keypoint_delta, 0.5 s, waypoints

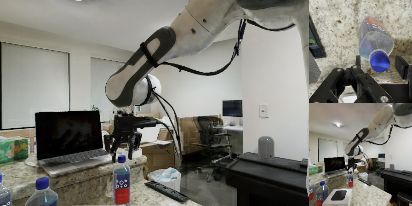R -123 196 694, -9 98 15, -85 0 -52, 60. Camera 365, 0 -1 100, 100 1 0

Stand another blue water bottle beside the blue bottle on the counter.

R484453481496499498503499503
